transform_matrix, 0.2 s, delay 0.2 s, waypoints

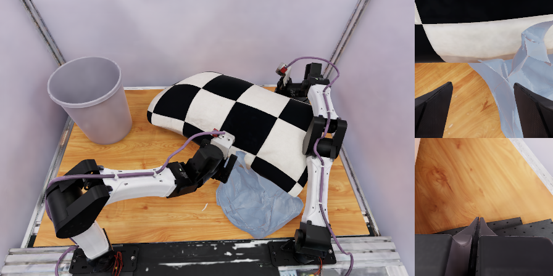R 619 -307 71, 48 75 -45, 84 -54 1, 0. L 278 -61 114, 71 -50 -50, -58 -81 -2, 70. Camera -147 0 868, 57 -2 -82, -3 -100 1
right matrix: 0.234 0.844 0.483 0.619 0.389 -0.537 0.749 -0.307 0.891 0.013 -0.454 0.071; gripper: 0.000
left matrix: 0.395 -0.584 0.709 0.278 -0.307 -0.812 -0.497 -0.061 0.866 -0.022 -0.500 0.114; gripper: 0.070

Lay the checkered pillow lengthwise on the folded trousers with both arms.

right matrix: 0.259 0.855 0.450 0.615 0.387 -0.518 0.763 -0.293 0.885 -0.023 -0.465 0.052
left matrix: 0.362 -0.569 0.738 0.286 -0.251 -0.822 -0.510 -0.073 0.898 -0.001 -0.441 0.131; gripper: 0.071
